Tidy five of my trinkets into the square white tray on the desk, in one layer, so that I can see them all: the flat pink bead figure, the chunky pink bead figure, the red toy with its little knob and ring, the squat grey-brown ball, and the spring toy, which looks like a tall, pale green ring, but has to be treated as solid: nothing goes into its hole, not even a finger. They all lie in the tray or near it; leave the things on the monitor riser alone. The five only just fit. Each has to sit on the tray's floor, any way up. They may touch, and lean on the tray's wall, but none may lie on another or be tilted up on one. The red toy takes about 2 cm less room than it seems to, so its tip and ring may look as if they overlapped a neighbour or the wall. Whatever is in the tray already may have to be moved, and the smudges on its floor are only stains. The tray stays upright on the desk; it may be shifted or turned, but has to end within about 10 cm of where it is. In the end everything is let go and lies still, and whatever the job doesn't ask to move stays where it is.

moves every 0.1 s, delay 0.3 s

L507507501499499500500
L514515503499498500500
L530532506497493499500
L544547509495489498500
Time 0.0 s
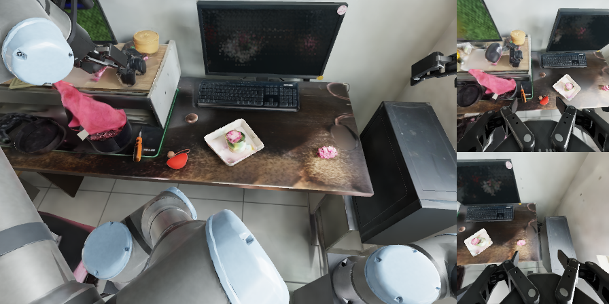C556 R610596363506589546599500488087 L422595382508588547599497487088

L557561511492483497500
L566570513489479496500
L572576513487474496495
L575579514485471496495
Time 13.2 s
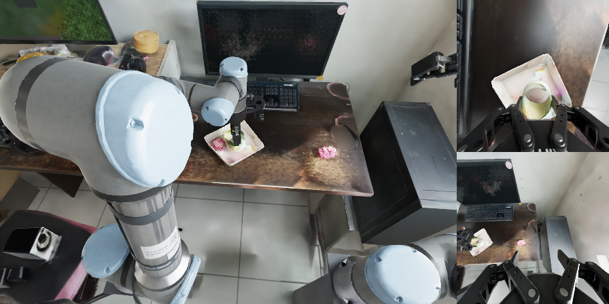C556 R610596363506589546599500488087 L499684395500600500515500401067

L495497490500434500490
L495497489500434501490
L495497489500434501490
L495497489500434501490
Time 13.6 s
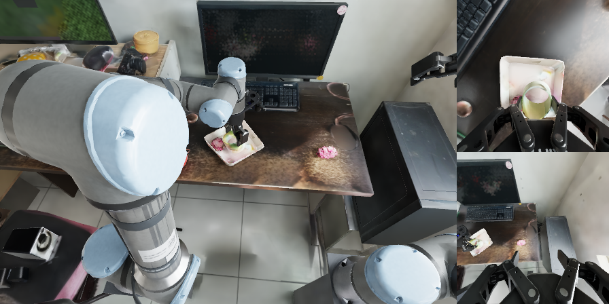C556 R610596363506589546599500488087 L498683392500600500562499422067

L494498488500434500490
L494498488501436500490
L494498487501438500490
L494498489501449500490
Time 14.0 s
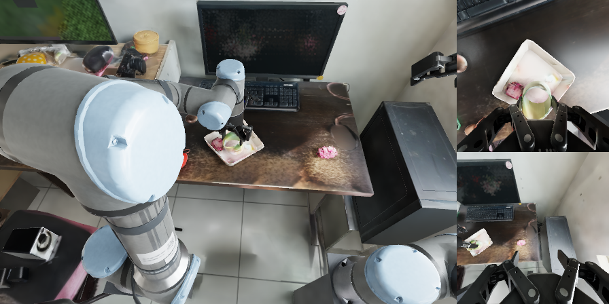C556 R610596363506589546599500488087 L497682390500600499594500467067

L495498490501459500490
L496498493500473500490
L497498496500484500490
L498498498500491500490
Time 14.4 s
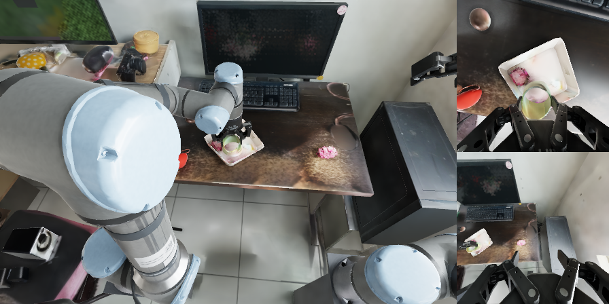C556 R610596363506589546599500488087 L495682387500600500599500517067

L499498499500496500490
L500498499
L500498500
hold
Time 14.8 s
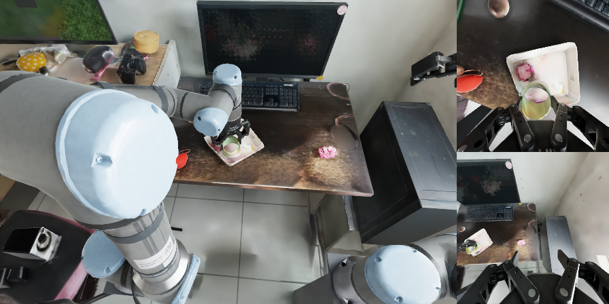C556 R610596363506589546599500488087 L494682385500600500594500534067

hold
hold
hold
hold
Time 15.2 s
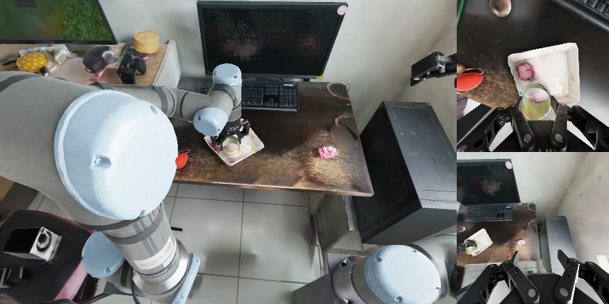C556 R610596363506589546599500488087 L494682385500600500594500535067

L500507500
L499515500500499500490
L499520500
L499524499
L499519499
L499514499
L500509499
L500505499
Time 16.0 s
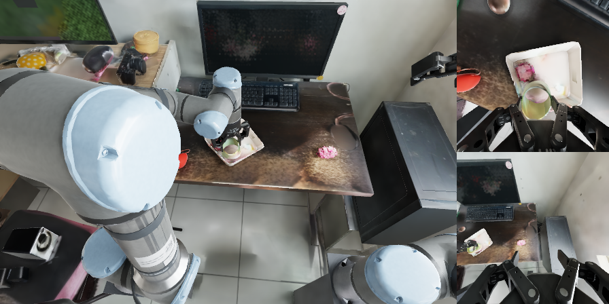C556 R610596363506589546599500488087 L494685386500600500593500536067

L500503499
L500502499
L500502499
hold
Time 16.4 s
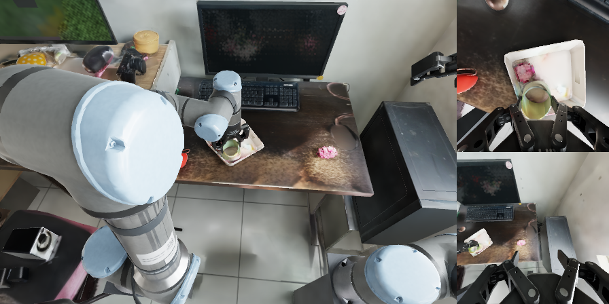C556 R610596363506589546599500488087 L494688386500600500593500536067

hold
hold
hold
hold
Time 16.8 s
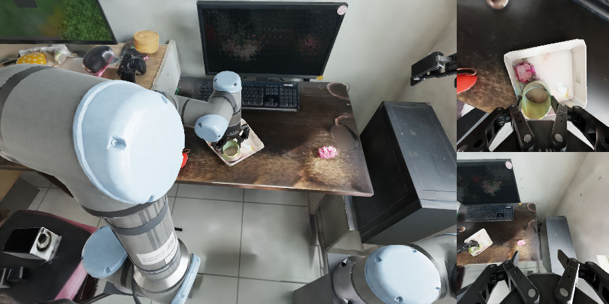C556 R610596363506589546599500488087 L494688385500600500593500536067

L500499500500500500514
L500499501500500500507
L500497501500500500507
L500495501500500500507
L495487506
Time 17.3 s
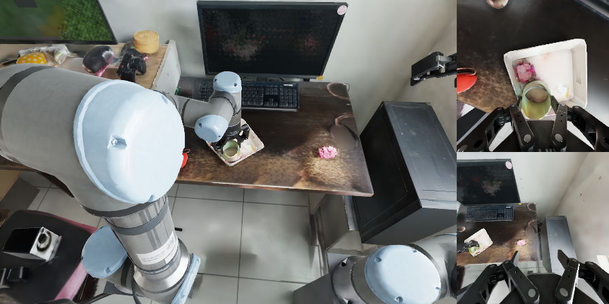C556 R610596363506589546599500488087 L494688385500600500593500536067

L490480511
L476479528501505500500
L463480543501509500500
L450485557501515500500
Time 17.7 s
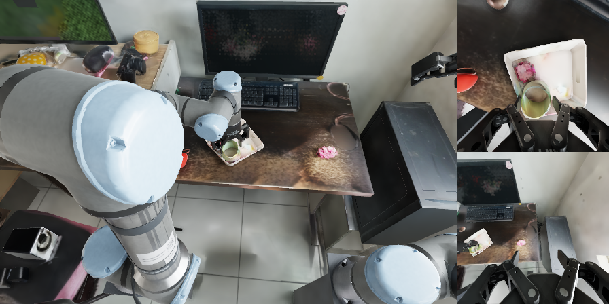C556 R610596363506589546599500488087 L494687385500600499593500536074

L442490567500519500500
L436495572500522500500
L433498575500524500500
L432499576500525500500
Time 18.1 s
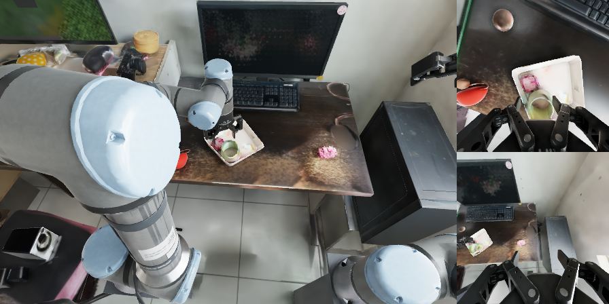C556 R610596363506589546599500488087 L487683394500600500595500530074

L431500576500525500500
L435500572500522500500
L439500568500519500500
L451500554500513500500
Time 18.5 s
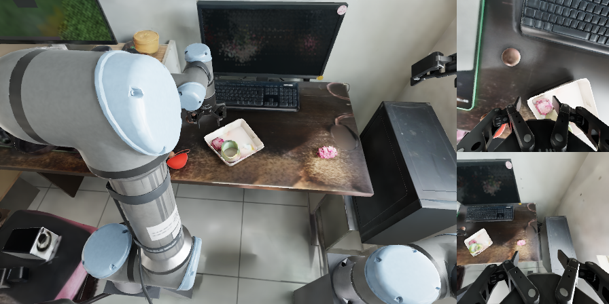C556 R610596363506589546599500488087 L471682412500600500599500511074

L461500542500509500500
L474500527500505500500
L484500516500503500500
L491500508
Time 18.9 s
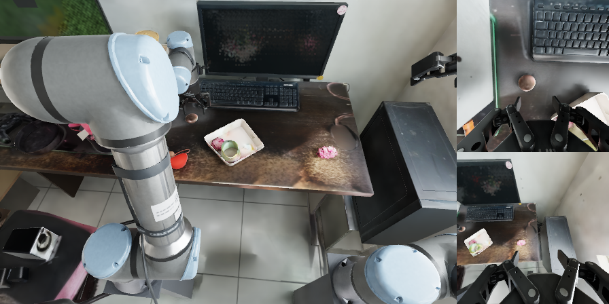C556 R610596363506589546599500488087 L457682428500600500600500494074

L496500504
L498500502
L498500501
hold
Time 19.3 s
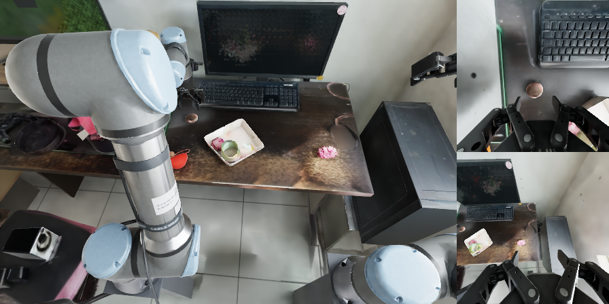C556 R610596363506589546599500488087 L453682433500600500600500491074

hold
hold
hold
hold
hold
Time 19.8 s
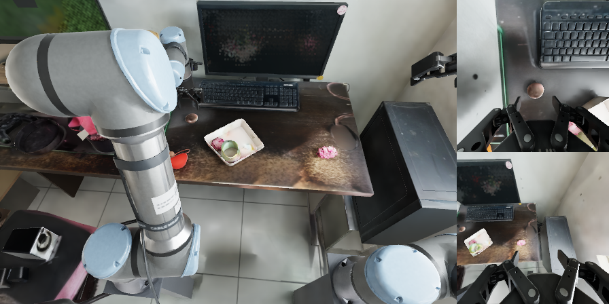C556 R610596363506589546599500488087 L452682433500600500600500491074

L501511499
L501523498
L501535498
L501543498
L501541498
L501536499
L501526499
L501517499
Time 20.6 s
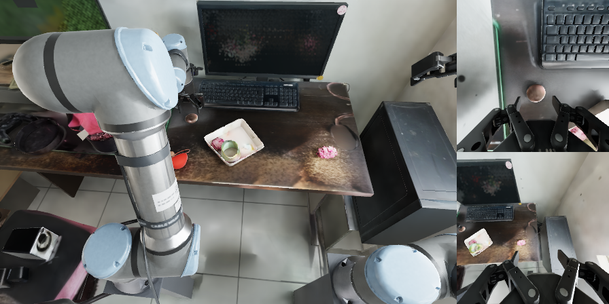C556 R610596363506589546599500488087 L452689433500600500600500491074

L501510499500500500460
L501506499500500500460
L501504499500500500460
L501502499
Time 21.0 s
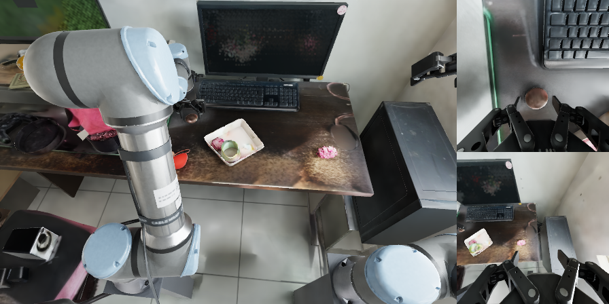C556 R610596363506589546599500488087 L452696433500600500600500491074

L501501500500500500460
L501500500500500500460
L500500499500500500460
L501488499500500500460
